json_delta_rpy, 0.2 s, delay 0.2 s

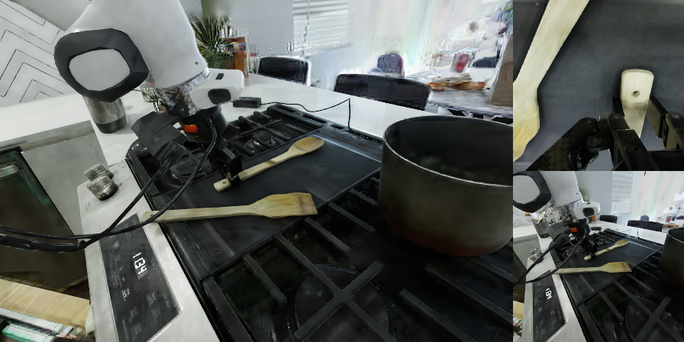R 336 -491 40, 19 -17 -97, 63 77 -1, 25. Camera -58 -671 321, 81 25 -53, 25 -97 -8

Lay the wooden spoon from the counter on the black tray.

{"arm": {"position": {"x": -0.2, "y": 0.9, "z": 2.0}, "grip": 0.60}}
